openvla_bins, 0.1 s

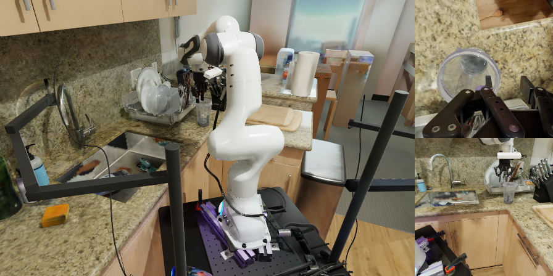R -42 -217 1429, 0 88 48, -52 40 -75, 45. Camera 845, 1 -87 -49

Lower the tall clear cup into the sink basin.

128 134 131 128 128 128 130
